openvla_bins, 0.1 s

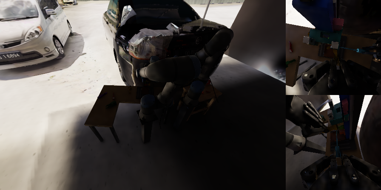R 184 -167 1209, -58 72 39, 4 -45 89, 16. L 76 -150 1167, -10 54 84, 98 -7 16, 9. Camera 1448, 0 -70 -71

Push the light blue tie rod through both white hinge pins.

127 128 128 128 128 128 1 128 128 128 128 128 128 0
